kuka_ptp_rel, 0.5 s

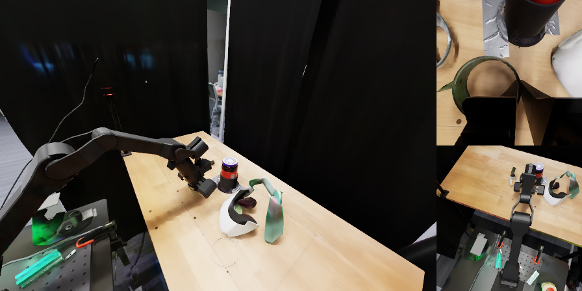R joints 13 137 107 -36 8 0, 542 103 37, 42 -5 -91, 18 -97 14, 2. Camera 332 -320 501, 48 74 -47, 85 -53 3

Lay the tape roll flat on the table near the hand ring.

PTP_REL {A1 1.57, A2 4.49, A3 6.42, A4 -6.46, A5 5.39, A6 -0.37}
GRIP(0.0)
